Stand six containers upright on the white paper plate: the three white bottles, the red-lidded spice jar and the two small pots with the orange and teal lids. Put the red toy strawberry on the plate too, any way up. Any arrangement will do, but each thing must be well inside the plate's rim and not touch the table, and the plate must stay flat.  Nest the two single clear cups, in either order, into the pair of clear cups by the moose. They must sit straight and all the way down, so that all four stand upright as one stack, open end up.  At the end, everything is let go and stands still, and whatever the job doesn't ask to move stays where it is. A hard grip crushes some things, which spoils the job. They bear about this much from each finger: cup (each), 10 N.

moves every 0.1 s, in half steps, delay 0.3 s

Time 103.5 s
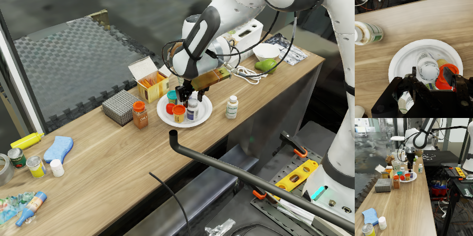C545 R509708480499600500416499445054e560560416

R600450484497498494500
R607472483497498494500
R609486485497496494500
R606494490
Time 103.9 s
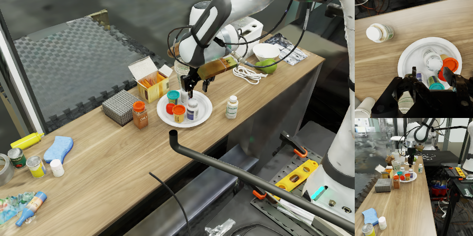C545 R517698483498600501416499446054e567554414

R598496493
R585494494
R571492492
R548488492
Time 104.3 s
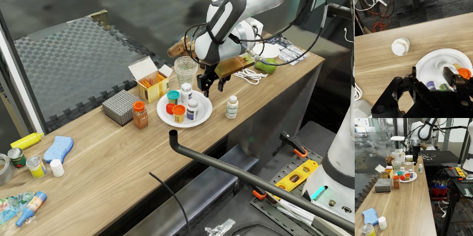C545 R530699482500600499416499446054e572551413

R538488493
R533486493
R533488496
R533488496
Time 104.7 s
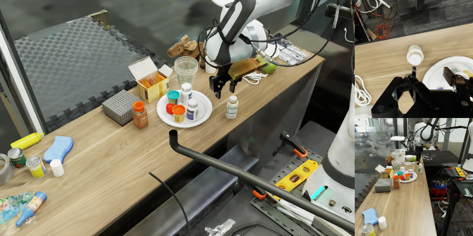C545 R539700482500600499416500445054e576549414

R530488496
R530488496
R528488494
R525486494
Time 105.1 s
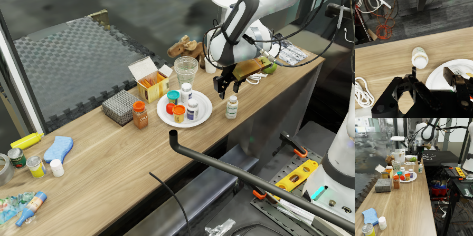C545 R543700483500600499416500445054e577549414

R520486494
R513486496
R508484494
R507486496
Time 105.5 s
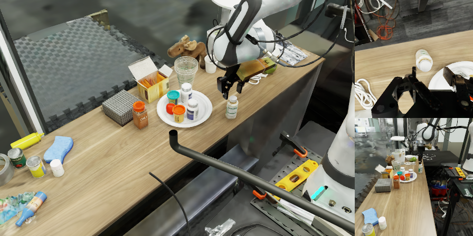C545 R546701483501600499416500445054e578549414

R507486496
R507486496
R507486496
R506490494
R503494494
R501498496
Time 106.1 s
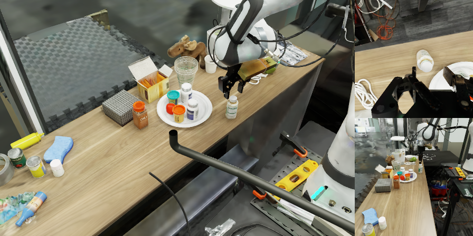C545 R547700483500600500416500445054e579548414

hold
hold
hold
hold
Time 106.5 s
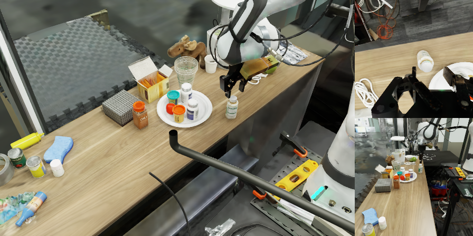C545 R548699482500600500417500444054e580547413

hold
hold
hold
hold
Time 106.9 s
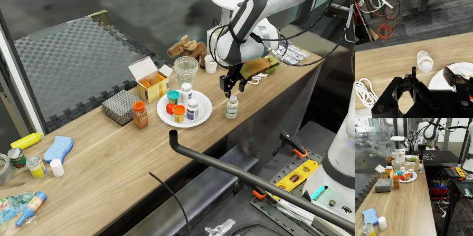C545 R548698482500600500417500444054e580547413

hold
R499518504
R499534507
R500544506
R497550506
R494540508
R493528513
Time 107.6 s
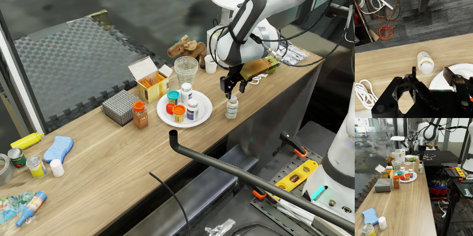C545 R548700481501600499417500444054e579548413

R492516514
R490508516503500506500
R492504514503500506500
R492504514503498506500
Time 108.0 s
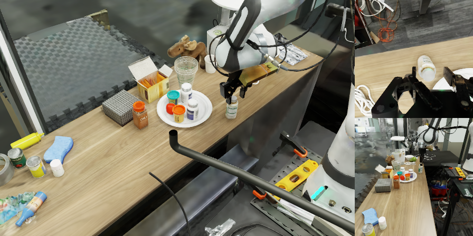C545 R549705480503600499416501445054e576550416

R494506511501498504460
R497506508500498503460
R499504504500498500460
R499502501500498500460
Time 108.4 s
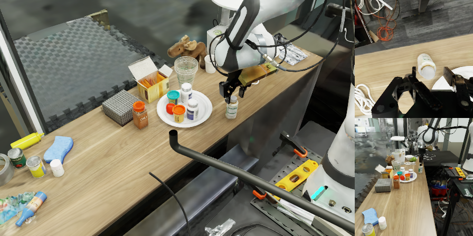C545 R548705482501600499416500446053e576550416

R499500499500500500468
R500500497500500500474
R501500499500500500474
R501500499500500500474
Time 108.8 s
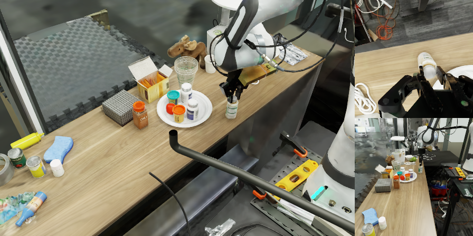C545 R548706482500600500417500445027e576551417

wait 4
R501478499
R501458499
R483422500
R465390501500502500490
R435372500497506500490
R414370501497508500490
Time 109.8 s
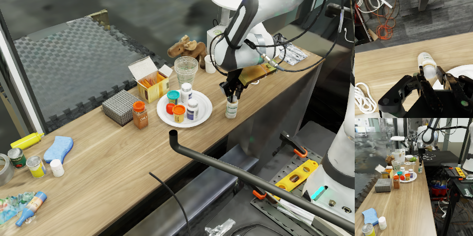C545 R548705483500600500417500445026e577550416

R404376503497510500490
R402384507497510497490
R404390511497510494490
R407392514499512493490
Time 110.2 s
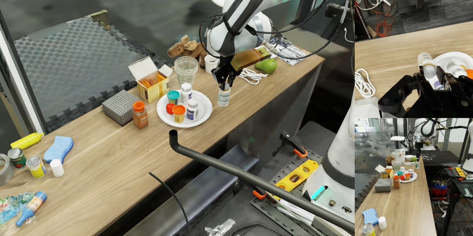C545 R537690485498600500417499445026e581546410

R407394517499512493490
R407396517500512492490
R415406517500510492490
R421418517500510492490
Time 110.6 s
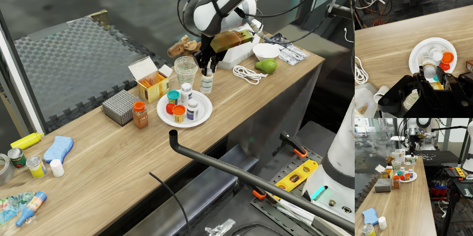C545 R521675486497600500415497447026e581544407

R441472517501510490490
R455520517500510489490
R475562514500508489490
R486584511500508489490
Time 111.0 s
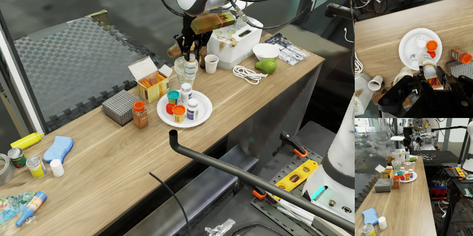C545 R506661487495600499414496449026e579545406

R492562511501508493490
R494556511501508496490
R494544511501508499490
R494540508501506499490
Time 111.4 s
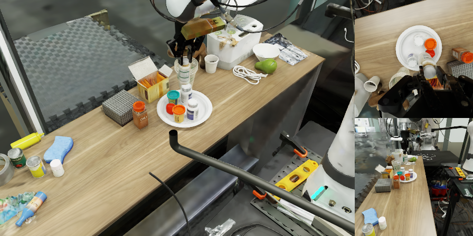C545 R502669488499600499414499450026e573548408

R496526507
R496524507
R497520508
R499518507
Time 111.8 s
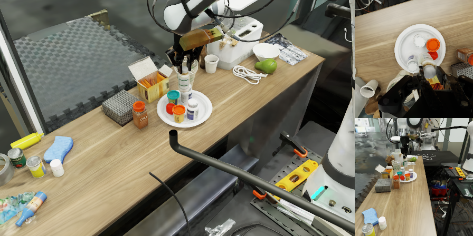C545 R502678489500600499413500451026e568552411

R499516507
R499514507
R499514507
R499514507
